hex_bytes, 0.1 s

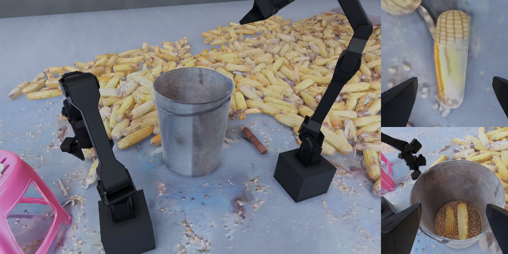R 164 181 819, -78 59 22, 36 13 92, 61. L -394 682 767, -1 100 9, 100 1 -8, 71. Camera 761, 0 57 82, 100 1 0

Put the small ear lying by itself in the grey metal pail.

80080080080080080047980380383C7F87FF8014B8
